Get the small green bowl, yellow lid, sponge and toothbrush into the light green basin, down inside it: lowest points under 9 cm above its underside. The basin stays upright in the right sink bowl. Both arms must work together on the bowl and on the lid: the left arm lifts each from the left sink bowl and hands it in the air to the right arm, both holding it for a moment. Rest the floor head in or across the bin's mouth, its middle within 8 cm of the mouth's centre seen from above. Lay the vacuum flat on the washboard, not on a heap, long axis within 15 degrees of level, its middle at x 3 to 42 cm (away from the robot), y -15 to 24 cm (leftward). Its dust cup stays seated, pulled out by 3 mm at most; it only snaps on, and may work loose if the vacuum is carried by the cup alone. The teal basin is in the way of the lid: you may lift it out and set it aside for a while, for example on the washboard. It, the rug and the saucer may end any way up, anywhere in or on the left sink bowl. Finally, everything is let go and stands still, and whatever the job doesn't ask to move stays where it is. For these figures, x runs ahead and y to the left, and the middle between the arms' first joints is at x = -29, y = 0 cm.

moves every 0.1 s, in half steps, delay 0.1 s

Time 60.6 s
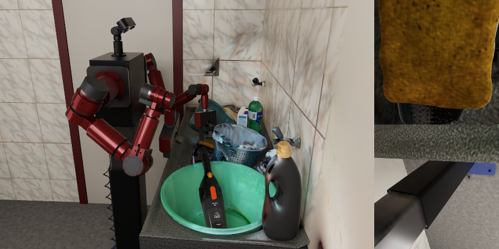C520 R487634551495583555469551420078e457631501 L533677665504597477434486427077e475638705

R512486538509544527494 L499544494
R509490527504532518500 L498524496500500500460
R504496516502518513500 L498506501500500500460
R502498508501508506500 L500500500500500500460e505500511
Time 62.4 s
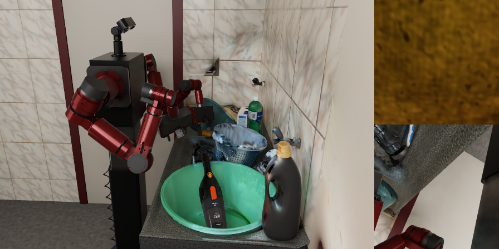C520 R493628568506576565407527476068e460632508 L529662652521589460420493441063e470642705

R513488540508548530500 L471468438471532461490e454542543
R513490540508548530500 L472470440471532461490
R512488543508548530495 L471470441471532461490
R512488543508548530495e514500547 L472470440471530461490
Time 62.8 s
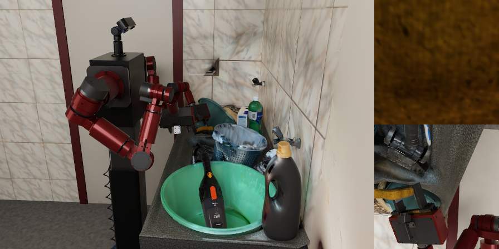C520 R496626577514574566401504516065e462632514 L523653637534568434408510463063e460650713

R513488540507548528500e515498553 L471472441473530460490
R512486543508548530500 L471470441473532460490
R512486543508548530500 L472474444475530463490
R512486543507546528500 L477476449477526467490e492506529
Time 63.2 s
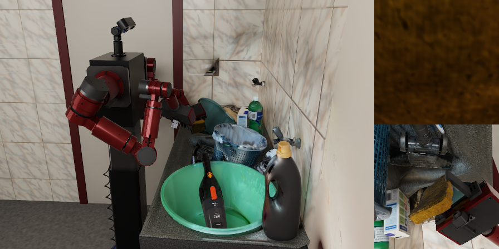C520 R500623585522574563417480552064e465631524 L518644623533539414408533480063e454654722

R512486543508546530495 L484482463484518477490e497502517
R512486543508548530495 L490492480490512485490
R512486543507548528500e510486573 L495496489496506491490
R512488543508548530500e506484580
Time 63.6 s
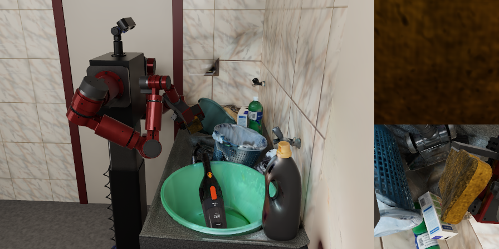C520 R503620594528577557449462577060e468628536 L515642618528527408411544486062e454655725

R511486544509544527500
R511488539506542526500
R507490528504530518500
R503492519503516510500
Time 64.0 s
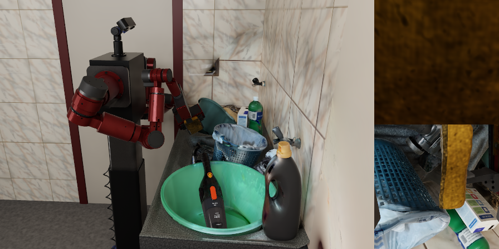C520 R506618602531580552483451585060e469625547 L515641618528527408411544486062e454655726

R502498508503508505500
hold
hold
hold
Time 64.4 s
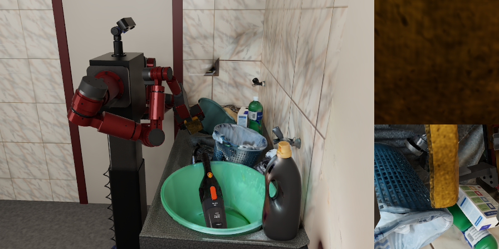C520 R506617603531580552487450585060e469625549 L515642617528527408411544486062e454655726

hold
R504514509500500500494
R510528520500500500494
R515546530498500501492
R520558539498500501493
R515550530499500503495
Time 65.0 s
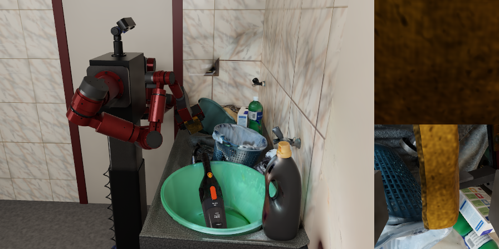C520 R509626610531579552487449585050e466628549 L515642617528527408411544486062e454655726

R511538521
R505520511500500500460
R498506501500500500460
R500502500500500500469
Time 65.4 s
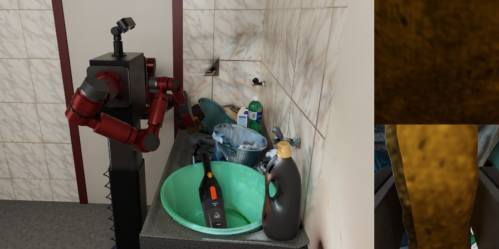C520 R511630613530580552486449585018e464630549 L515642617528527408411544486062e454655725

R500502500500502500483
R499500498500502500483
R501500497501502502483
hold
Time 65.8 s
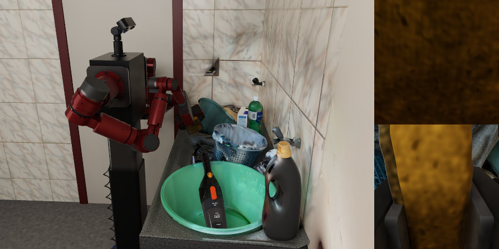C520 R511631613531579552486449585018e463630549 L515642617528527408411544486062e454655725

hold
hold
hold
L501500502500500500516
L501500502500500500516
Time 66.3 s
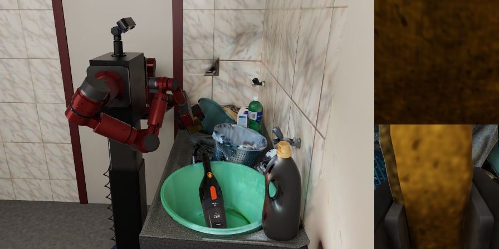C520 R511631612530580552487449585017e463630549 L515642617528527408411544486067e454655725

R500502500498500501485 L502500499500500500510
R500500500499500498485 L500500500
R501498502499500498485
hold
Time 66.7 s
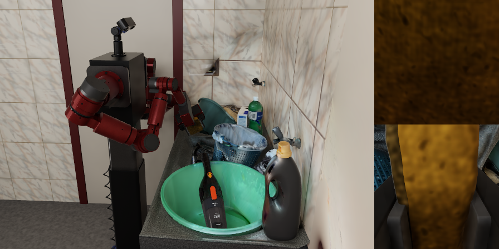C520 R511631612531580552487450585017e464630549 L515642617528527408411544486078e454654726

hold
hold
R494488492 L503498510506500504500
R489474483 L506498517513500504500
R488462463497498499490 L509494522518500505500
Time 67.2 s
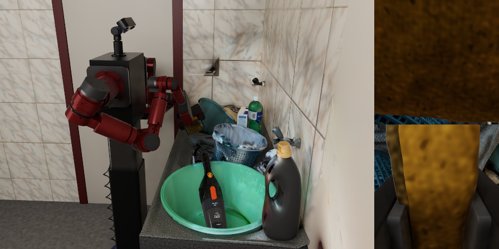C520 R510628610531580551487450586017e465629548 L516642619527533410410542488078e457653725

R487456446494496496490 L510494529523500506500
R495470418483490488490 L512494525524502504500
R503484394474484484490 L511498521523504502500
R506492383471484486490 L510502520525504501500e540476482
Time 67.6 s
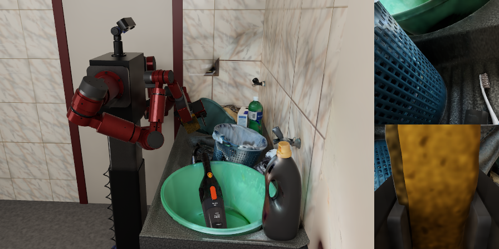C520 R507622593532584543477463590017e470625543 L517642625524550417408540498078e467649724

R507496380470484484490e515490450 L509508518527506500500e540474478
R509498379470484484490e509494446 L507510514528508497495
R507500385470484484490 L508514516532510497495
R508504382467488487490 L507516514532512497500
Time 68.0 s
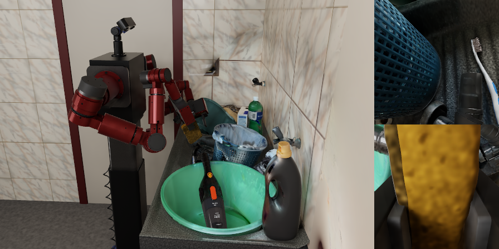C520 R508622567538589527461488591017e472623530 L518646630519569430409539513074e476643720

R505510379467492492490 L511516513531512496500
R506520381466500499490 L509518513531512496494e527468464
R506528381463508503490 L509518513531512496494e520470459
R503542389465520511490 L505518511532510497500
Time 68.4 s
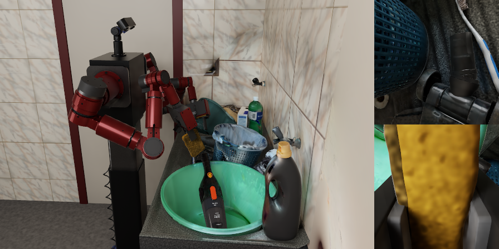C520 R510626541539592504459514590017e471622516 L520651633515584448412535531069e484635715

R501554394464532518490 L506518513532510497500
R499560409467538523490 L506516513532512497495
R499566422472542525490 L507518514532512497495e508470458
R498580434473540522490 L509518513531512496495e499476453
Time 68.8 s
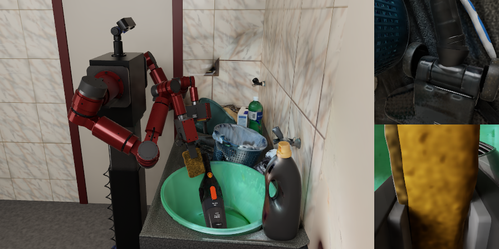C520 R510639521520594472481531593017e467623508 L522656638514595471416527547064e489628709

R497592436475538521490 L504518509532512497500
R496600457483524515490 L504514509526510498500
R496602479491512509490 L504508507517506498500
R496610491496506504490 L502504504508502498500e488500479
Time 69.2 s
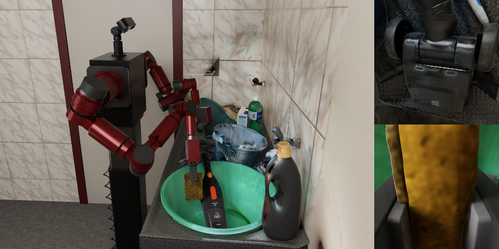C520 R510660513504591458495542591017e462628506 L523660640513598489420517557061e490623702

R495616498 Le482510482
R493610499 L496502496
R496600500
R495576498
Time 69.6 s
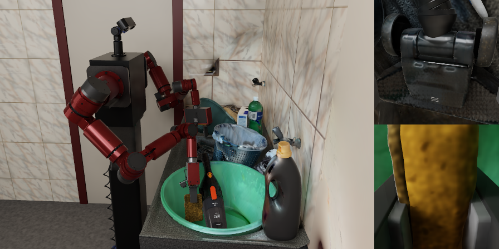C520 R510684513503591458495542590016e455634506 L523660640514598489420518557061e488624700

R495554498500500500490
R498542501 Le490504489
R497536499 Le487506488
R498518501500500500530
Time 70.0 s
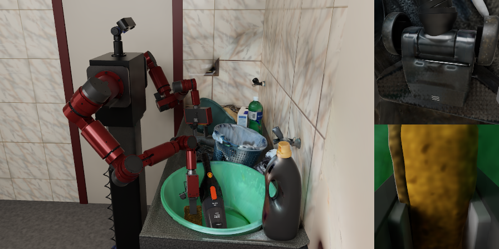C520 R510694513504591458495542590016e452637506 L523660640514598489420518557061e487624699

R498504501500500500530
R500500500500500500518
hold
hold
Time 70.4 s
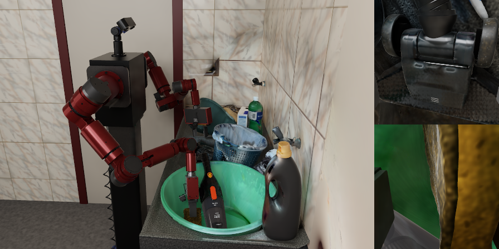C520 R510695513504591458495542591045e451637507 L523660640514598489420518557061e487624699

hold
hold
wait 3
R499484507 L500514496505500497500
R498470514 L500528491509500496500
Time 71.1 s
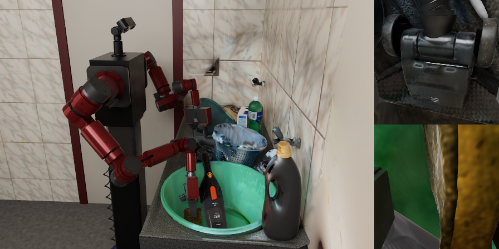C520 R509693513503590457495543590045e452637507 L523661639515598491420517558061e486624698

R499440521 L497546486513498491494
R498412523 L497560481518498487494
R505396506 L496564479519498488494e465508461
R507386487500500500500 L497564481519496488495e460506455
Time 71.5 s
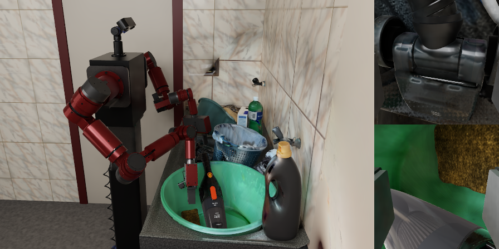C520 R508676516503590457495543590045e457633507 L524673636524597504421517558053e483625693

R499386489506498499500 L495556485512498492500
R493388499514494497500 L500546491506500495500
R473400522526486494505 L506542499
R456410542536480491505 L508540503504500498500e479508488
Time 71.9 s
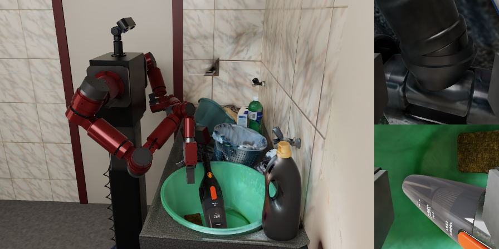C520 R505652516505594468491533594049e462629507 L524684634528595510421517559051e478625688

R448428553542476490506 L509534504e476510487
R446442558543476492500 L501532502
R462462546530484494500 L501516502499500503460
R478476531520490495500 L501504502501500502460
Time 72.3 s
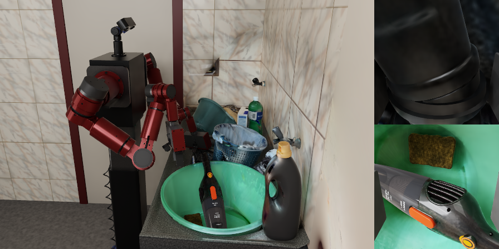C520 R494640527513599497476506597054e463629510 L525690634529595510421517559045e475627687

R488488513510494497500 L501500502500500500460
L500500500500500500460e491504496
L500502500500500500460e490502494
hold
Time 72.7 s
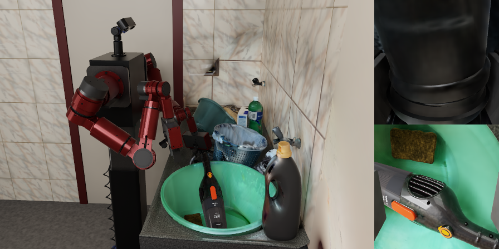C520 R493638529514599502474502597054e464629510 L525690634529595511421517559045e475627687

hold
hold
hold
hold
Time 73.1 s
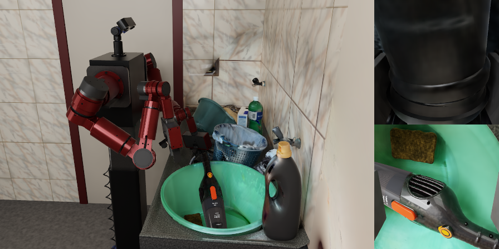C520 R493638529514599502474502597054e464629510 L525690634529595511421517559045e474627687

hold
hold
hold
L497484504
L496468506
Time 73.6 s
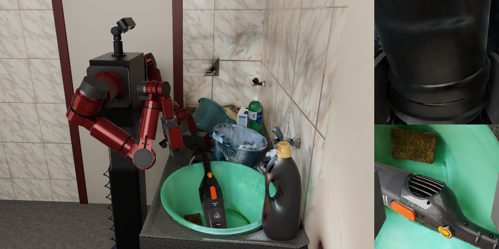C520 R493638529514599502474502597054e464629510 L525689635528595511421517559045e474627687

L496438509
L494410514496500497490
L500394513489500492490
L504388513486500489490
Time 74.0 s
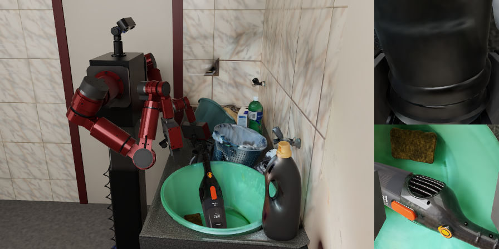C520 R493638529514599502474502597054e464629510 L524671638530595508421520558045e475628688

L507386514484500486490
L508384516483500484490
L509384513481500485490
L509384513481500485490
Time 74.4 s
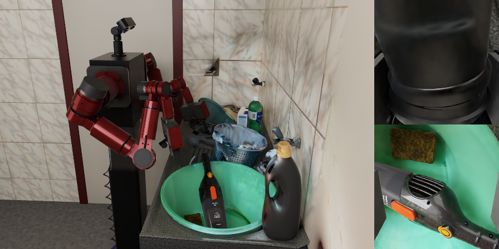C520 R493638529514599502474502597054e464629510 L525646642540592497424535555045e478626689

L510382511481504485490
L513382507481506485490
L520394490484518486490
L527406473489530487490e550444511
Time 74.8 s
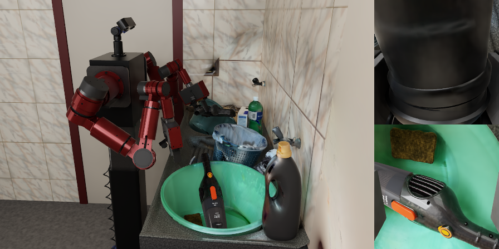C520 R493638529514599502474502597054e464629510 L528622642548586482433550555045e483618688

L533432454496540491490e554444522
L542454441500550491490
L543476438505552493490
L541490435506554495490
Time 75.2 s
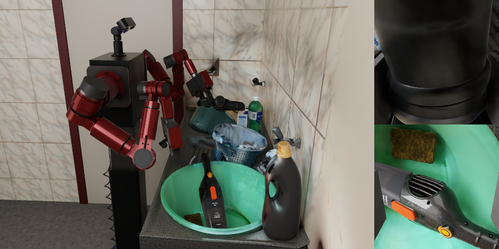C520 R493638529514599502474502597054e464629510 L535612629542583463460553575045e492607691

L540494433507554496490e542436526
L540492433509554496490e539420521
L543492443508550494490
L537494444507546496490
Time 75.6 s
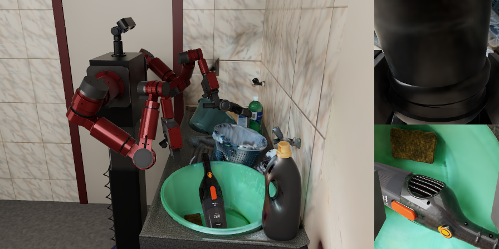C520 R493638529514599502474502597054e464629510 L544611614527584453497550587045e498593693

L524492459505532497490
L515494477504518498490
L506496486501510497490
L501498497
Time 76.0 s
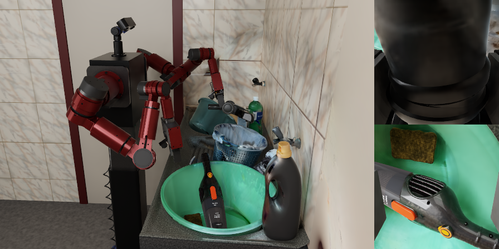C520 R493638529514599502474502597054e464629510 L547610608519585451513547587045e498582691

hold
hold
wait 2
L503508496496494504490
L505518493493488508490
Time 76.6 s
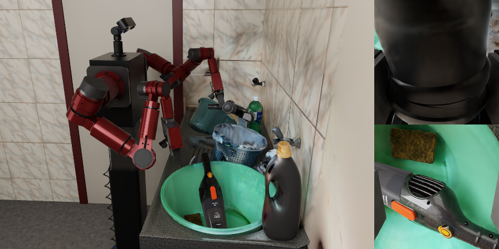C520 R493638529514599502474502597054e464629510 L547611607519584450511549587045e498583691

L507532487487482513490
L509544482480476519490
L508552485482476518490
L508554485486478516490
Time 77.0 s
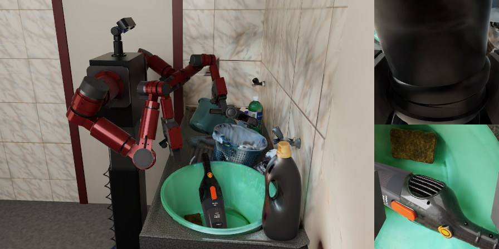C520 R493638529514599502474502597054e464629510 L549619604519580443491559580045e497590691

L507550487489484514490e503530514
L504546491494488510490e505520515
L508544498499488507490
L505544497499492507490
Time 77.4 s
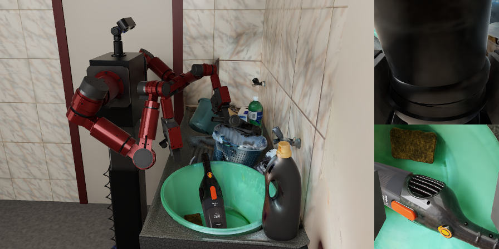C520 R493638529514599502474502597054e464629510 L551629602519578441477562575045e497596693

L504538496498494505490
L504532496498494505490
L501518497499496503517
L498504501501498502517e505496506
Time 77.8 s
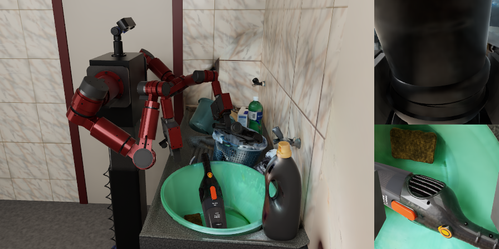C520 R493638529514599502474502597054e464629510 L552635601519578440472563573049e496598692

L499500498500500500512e508492507
hold
hold
hold
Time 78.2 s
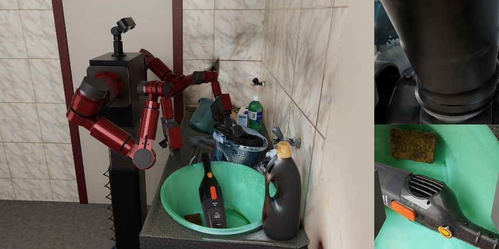C520 R493638529514599502474502597054e464629510 L552635601519578440472563573062e497598693

hold
hold
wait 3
L496486511
L493474521
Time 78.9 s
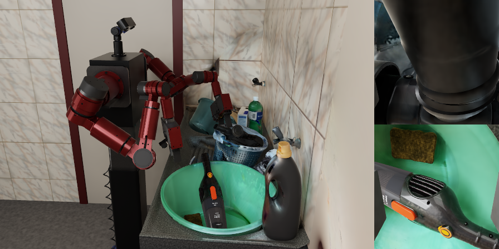C520 R493638529514599502474502597054e464629510 L552633601519578440472563573062e498599695

L490454538
L485436555
L486436567500488504500
L488446580501476511500e516506541
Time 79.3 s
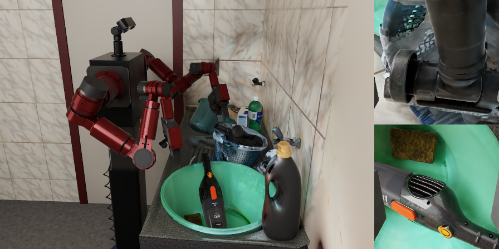C520 R493638529514599502474502597054e464629510 L548622613520579442468561572062e500601701

L488458597503460519500
L491474616504444527500
L487480623504440527500
L488482624505438529500
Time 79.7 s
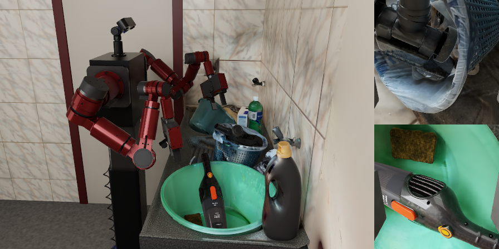C520 R493638529514599502474502597054e464629510 L545615637525585453432550554062e502603708

L488482624504436530500
L487480623504436530500
L488482606504446525500
L491484589502454521500
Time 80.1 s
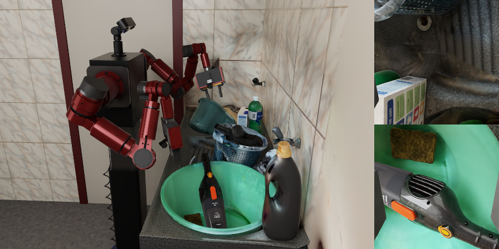C520 R493638529514599502474502597054e464629510 L542611663524592468406530516062e503604712

L495488561501468515500
L496492538500482509500
L498496519500492504500
hold
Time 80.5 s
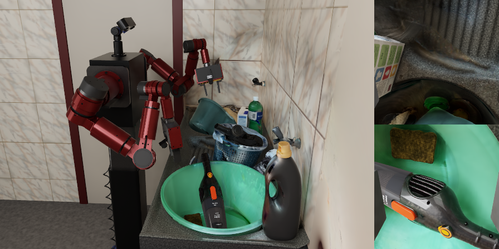C520 R493638529514599502474502597054e464629510 L541610673521594473402522499062e504603713

hold
hold
L504504507501496502500e501502506
L514518524499486507500e504506527
L526534547497474513500e507512555
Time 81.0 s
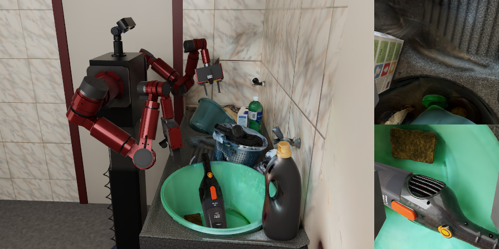C520 R493638529514599502474502597054e464629510 L542611675520594473402519495062e504603717

L536548572495460518500e508516579
L540556594494450523500e505516600
L540558616493442526500e500512616
L537556633493434526500e491506625
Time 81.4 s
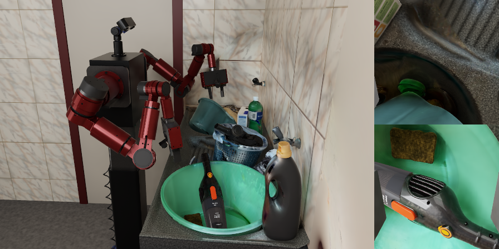C520 R493638529514599502474502597054e464629510 L550622693514595474409502459062e504605736

L530552641491430527500e480500631
L524542647488426526500e470490629
L519528647489426523500e464482621
L513516639489432519500e460476609
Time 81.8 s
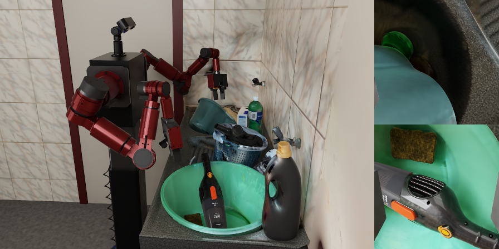C520 R493638529514599502474502597054e464629510 L556631723510595470446480418062e499604761

L506506624490438516500e458474595
L501500605493448513500e461474575
L501496578495460507500e469480554
L501496547497476504500e481488529
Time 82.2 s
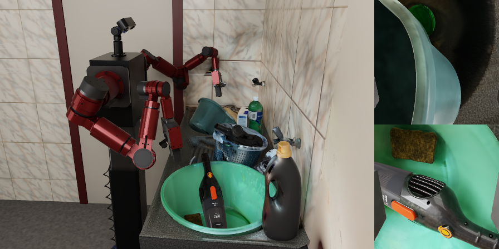C520 R493638529514599502474502597054e464629510 L557631744514594468484470406062e493599777

L500500518498492501500e492496511
L500500504
hold
hold
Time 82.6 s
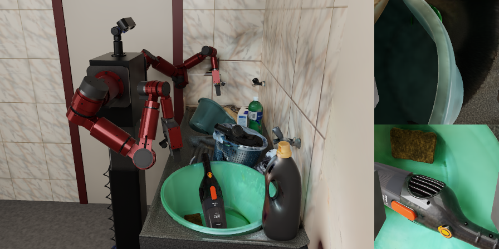C520 R493638529514599502474502597054e464629510 L557631747514594468487470406062e491599780

hold
L497514495504502504500
L495528489506502508500
L490548480510502511500
L487566473513502513500
L488560475508502512495
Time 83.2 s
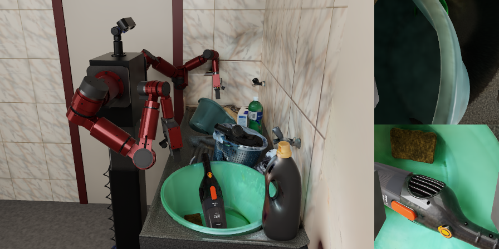C520 R493638529514599502474502597054e464629510 L555641743506597475488476404062e492601777

L489550479504502507495
L491546482
L490544485
L491538487
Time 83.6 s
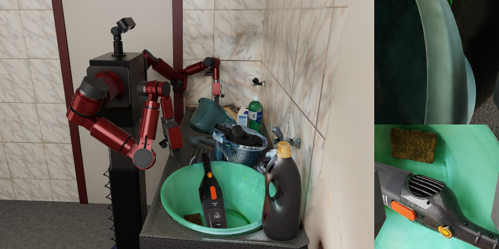C520 R493638529514599502474502597054e464629510 L553651740504597477488477403057e492606775

L492534488
L495518494501500502460
L497506499501500502460
L502500499500500500460
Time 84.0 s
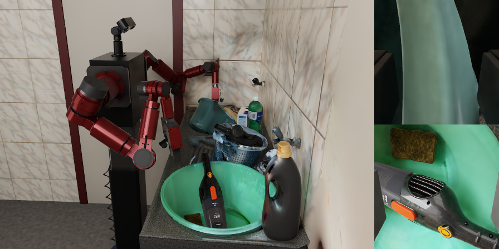C520 R493638529514599502474502597054e464629510 L552655738503597477488478403022e491609775

L500500500500500500477
L500500500499502498486
L501500502500502500486
L501500502502500499486
